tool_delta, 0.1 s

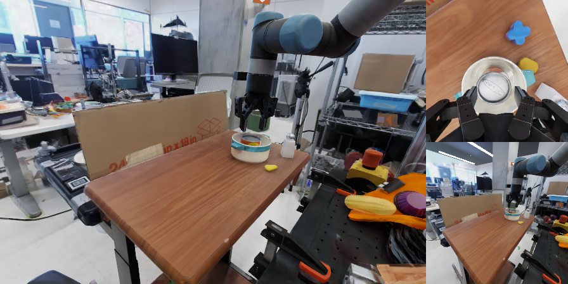R 138 189 620, 0 100 0, 93 0 36, 58. Camera 282, 2 38 93, 100 -7 0

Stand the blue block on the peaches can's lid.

R541516511499500526501
